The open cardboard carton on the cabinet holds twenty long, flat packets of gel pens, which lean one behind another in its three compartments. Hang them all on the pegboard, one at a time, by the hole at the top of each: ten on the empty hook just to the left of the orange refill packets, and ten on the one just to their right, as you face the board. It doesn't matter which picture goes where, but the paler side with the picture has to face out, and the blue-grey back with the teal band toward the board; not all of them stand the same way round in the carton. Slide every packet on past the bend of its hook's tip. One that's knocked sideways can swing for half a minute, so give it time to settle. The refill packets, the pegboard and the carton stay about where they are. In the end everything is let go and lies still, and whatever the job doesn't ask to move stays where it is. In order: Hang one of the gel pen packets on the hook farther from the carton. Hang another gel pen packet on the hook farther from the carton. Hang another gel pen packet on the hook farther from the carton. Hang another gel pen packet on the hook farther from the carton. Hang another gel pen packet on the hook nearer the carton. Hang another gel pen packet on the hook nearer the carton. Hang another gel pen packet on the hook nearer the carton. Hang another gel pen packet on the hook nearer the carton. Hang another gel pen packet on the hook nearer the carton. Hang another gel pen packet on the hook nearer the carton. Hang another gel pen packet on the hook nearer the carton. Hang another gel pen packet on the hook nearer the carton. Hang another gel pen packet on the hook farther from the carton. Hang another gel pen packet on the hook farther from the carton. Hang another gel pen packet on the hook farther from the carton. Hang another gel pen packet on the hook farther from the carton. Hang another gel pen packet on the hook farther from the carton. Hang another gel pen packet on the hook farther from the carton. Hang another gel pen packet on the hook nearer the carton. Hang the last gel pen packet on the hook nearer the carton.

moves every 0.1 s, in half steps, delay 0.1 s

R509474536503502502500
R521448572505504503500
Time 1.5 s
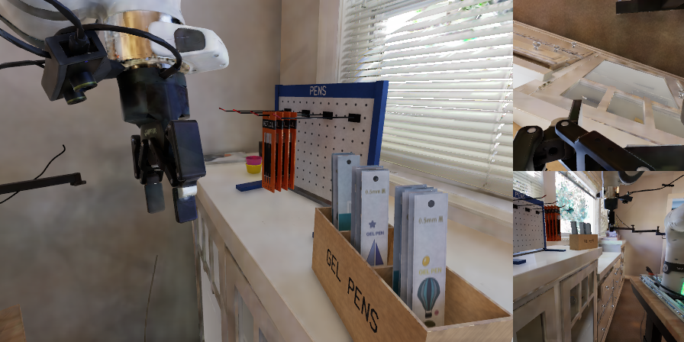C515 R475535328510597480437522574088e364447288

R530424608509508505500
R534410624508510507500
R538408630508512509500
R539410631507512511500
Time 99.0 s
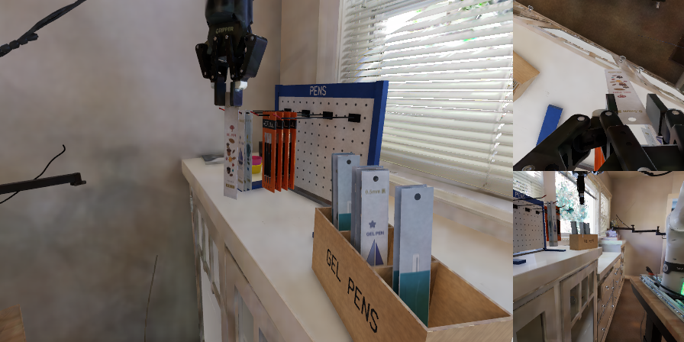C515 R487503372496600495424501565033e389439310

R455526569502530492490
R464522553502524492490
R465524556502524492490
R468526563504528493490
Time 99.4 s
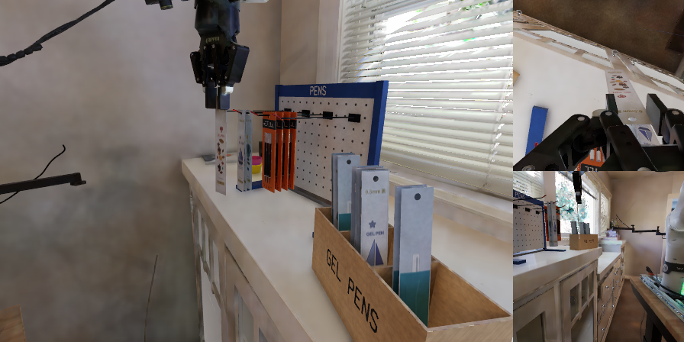C515 R481504382496600496432500573033e389439311

R466528570504530493490
R479530576502530492490
R494528570502526492490
R508526562501522494490
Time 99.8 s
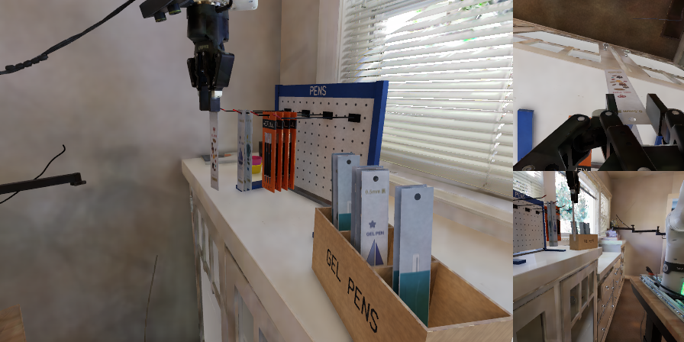C515 R476506393498600499441500581033e389439313

R514520547502518497490
R525514537502514497490
R530510529500512496490
R530508524500510496490
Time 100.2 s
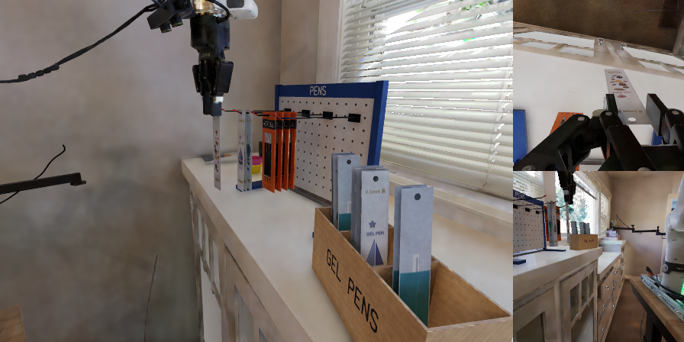C515 R478508398498600500445499584033e393439315

R530506520500508496490
R529506517499506495490
R529506514499506495490
R530506513497506494490
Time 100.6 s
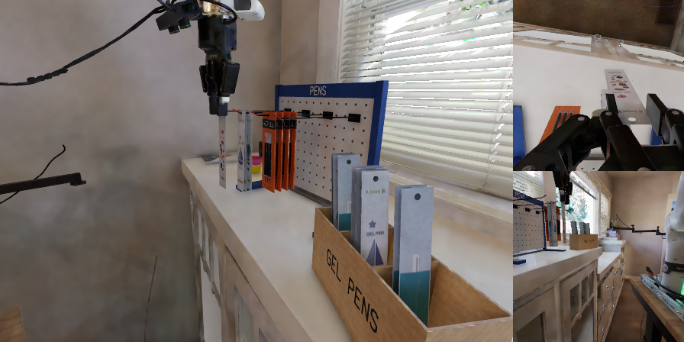C515 R480508401497600501446498584033e396439317

R526506511497506494490
R522506506497506494490
R520506502495506493490
R515506497495506493490
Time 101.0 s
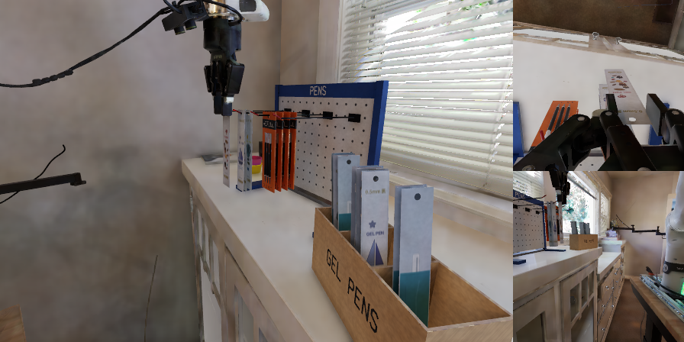C515 R482508403496600502447497585033e398440318

R514506496495504493490
R512506495495504493490
R512506495495504493490
R512506495495504493490
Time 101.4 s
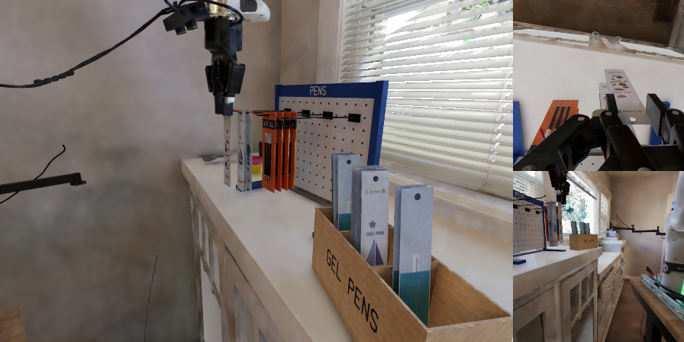C515 R482508402497600501448498585033e398440318

R510506499497502494490
R505504499
R504504498
R500502496
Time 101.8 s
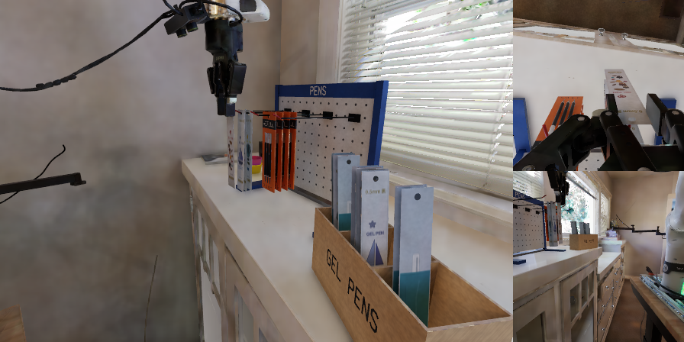C515 R484509403500600500448500586033e398440318

R500502496
R498502496
R497502498
R497502498
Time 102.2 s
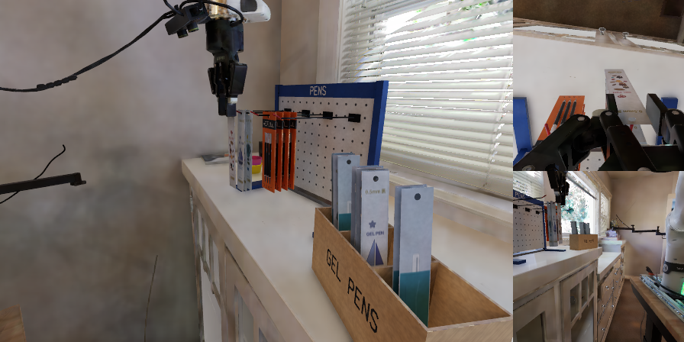C515 R484509402500600499449500586033e398440318

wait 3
R499498497
R499496497
R499498497
R498498499
hold
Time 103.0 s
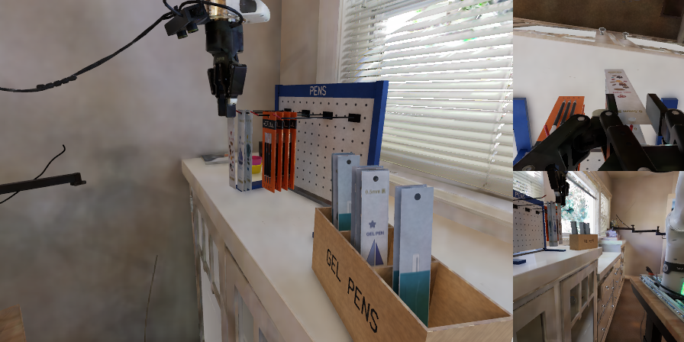C515 R484509402500600499449500586033e398440318

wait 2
R505500503
R510500506
R516500509
R517500510
R516500509
R515500511
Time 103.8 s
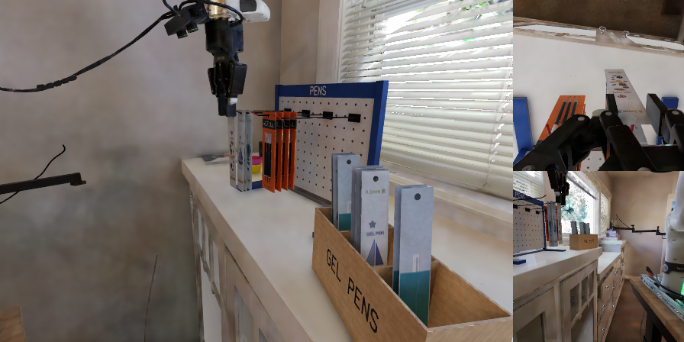C515 R484509402501600500449501586033e398440318

R513500510
R513500510
R513500510
R513500510
R508500509
R504500505
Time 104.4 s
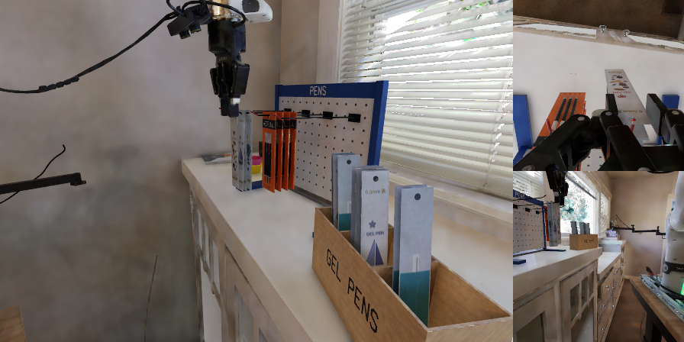C515 R486509403501600500449500586033e400440319

R499498502
R496496500
R495496497
R495496497
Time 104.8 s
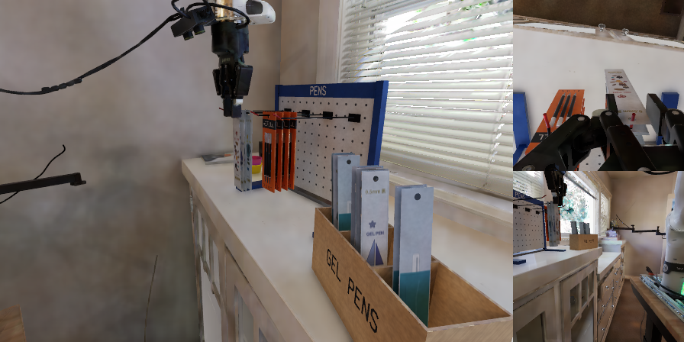C515 R487509404500600500448500586033e401440319

R495496497
R495496497
R497496498
R497496498
R498498499
